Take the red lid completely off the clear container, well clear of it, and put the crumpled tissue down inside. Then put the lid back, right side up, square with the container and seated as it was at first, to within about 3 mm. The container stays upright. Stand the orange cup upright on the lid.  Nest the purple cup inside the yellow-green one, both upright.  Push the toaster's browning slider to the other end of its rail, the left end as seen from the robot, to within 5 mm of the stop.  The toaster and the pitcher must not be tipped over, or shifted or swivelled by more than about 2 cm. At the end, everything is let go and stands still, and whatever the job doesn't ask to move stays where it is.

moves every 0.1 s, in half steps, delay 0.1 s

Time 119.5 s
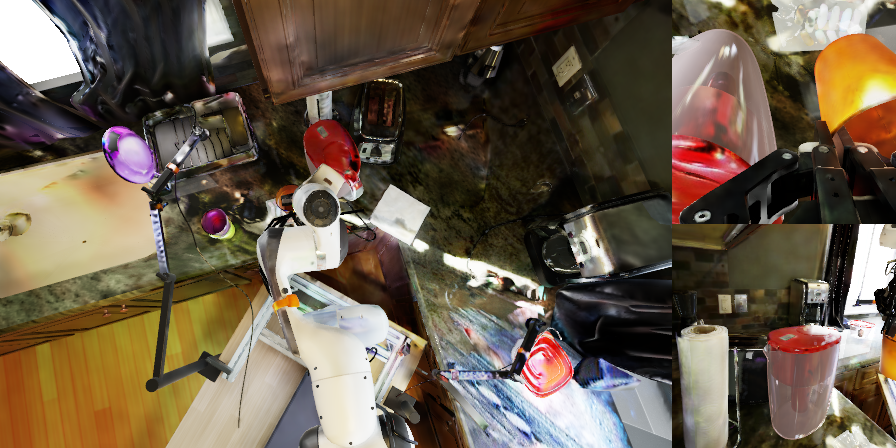C578 R478768325484593533402490481007e510708184

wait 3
R501498502e498498501
R515492506499500498494e491494505
R534484514e477488510
R560474522495500496494e462482519
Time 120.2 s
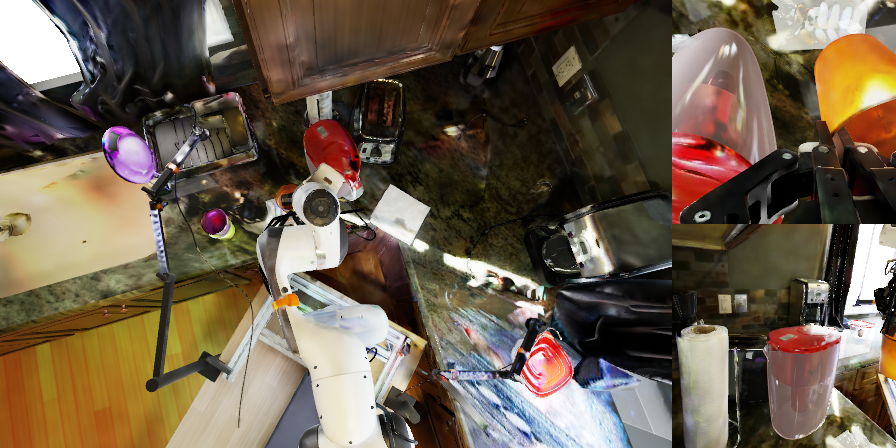C578 R479767326484593534402490482006e509708185

R588466525492498493494e445474530
R613458531489496493494e433466544
R633450531487496493494e426460558
R653444528485494494494e422456573
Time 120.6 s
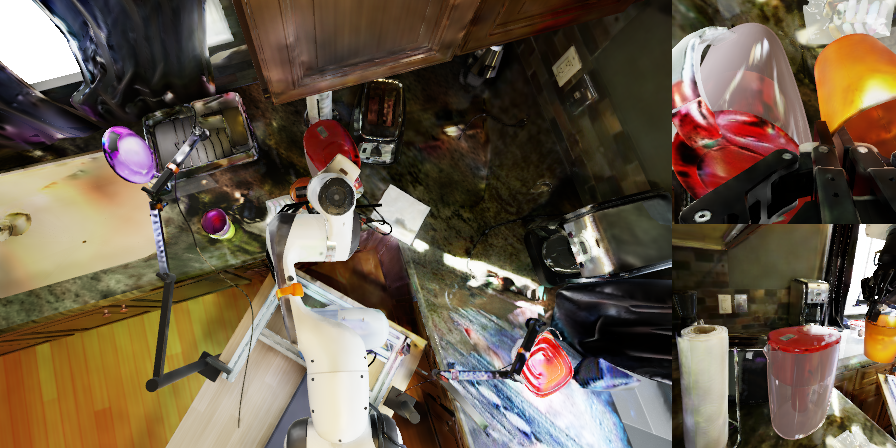C578 R493761329488594531401493484006e501705189

R668436521484494495494e426452588
R685432510486494498494e432452601
R696426494486492501494e442452611
R705424477486492505494e457454620
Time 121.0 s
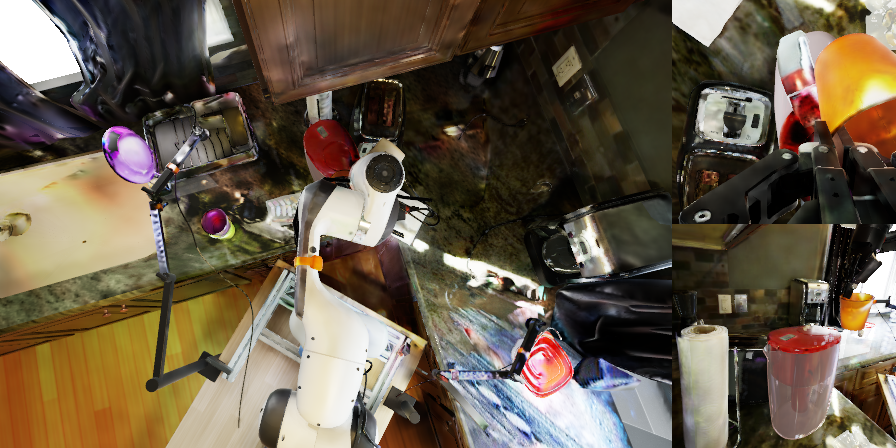C578 R522752330493597524401497486006e491699200

R709420456489490509494e473456628
R712418437491490512494e491458631
R709416413494490515494e512462630
R702416391497488515494e531466625
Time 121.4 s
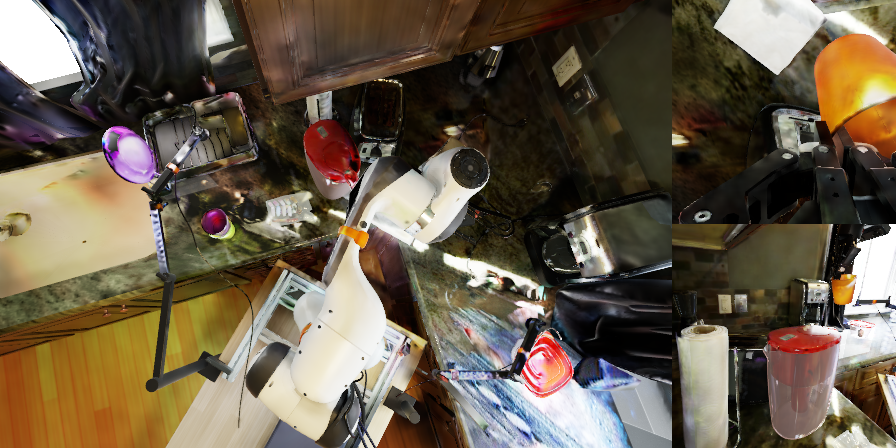C578 R556740319492598517401494486006e486694216

R690418370502488516494e551472615
R677420352505488516494e567478602
R659422336509488515494e580482587
R637424325511488514494e590488570
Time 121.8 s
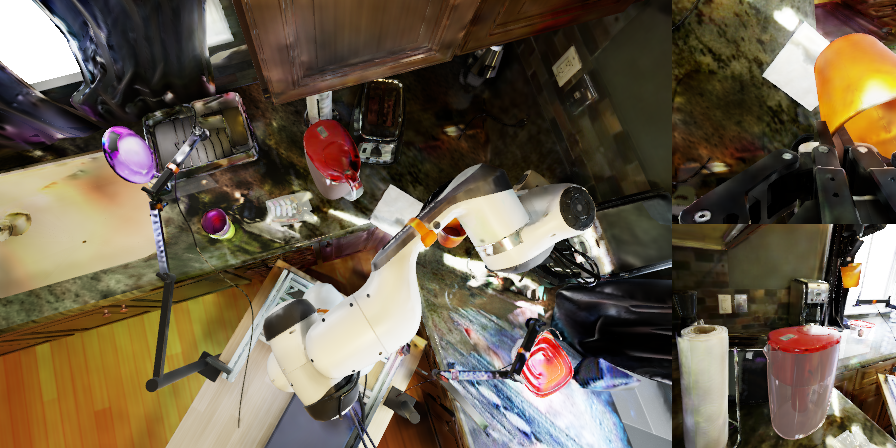C578 R585730293486598515402489485006e492690230

R615426319515486513494e596492552
R592430319519486511494e597496533
R572436322520488510494e596500516
R553442330521488507494e591502503
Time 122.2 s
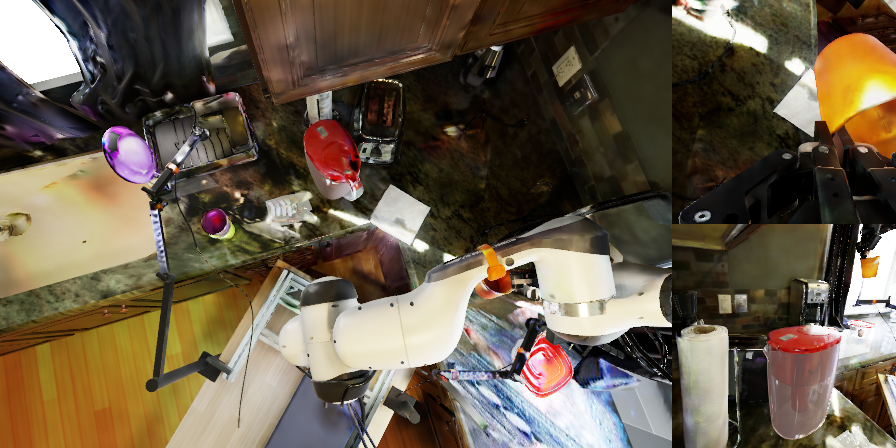C578 R600721261480596518403483483007e502689236

R536446345521488504494e583506493
R523452363521488501494e575506485
R513458383520488500494e564508481
R506464407519488498494e552508479
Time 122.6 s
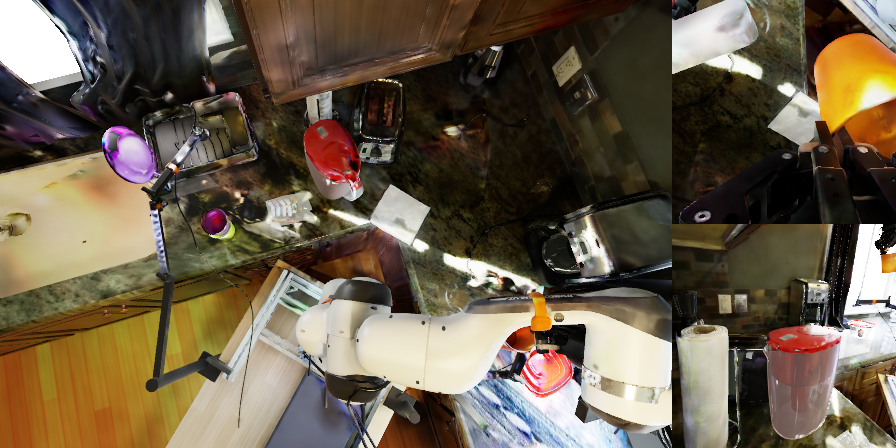C578 R603715235477595524403482482007e512690236

R504470434518490496494e542506482
R503476462515490496494e530506487
R505480486512490496494e521504491
R505484504510490497494
